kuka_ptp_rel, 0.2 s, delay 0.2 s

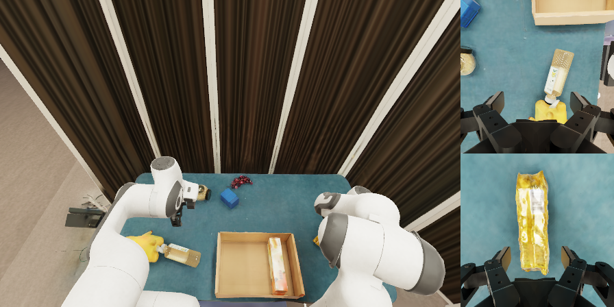R joints 21 9 -46 -145 13 149 -34, 409 -450 106, -2 1 -100, -73 -69 0, 66. L joints 1 -39 1 -153 1 113 45, 335 259 316, -1 0 -100, -100 -3 1, 85. Camera -52 29 1120, 68 5 -73, 7 -100 0

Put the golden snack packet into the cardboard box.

R: PTP_REL {A1 0.13, A2 -0.08, A3 -0.04, A4 -0.16, A5 -0.22, A6 0.19, A7 0.39}
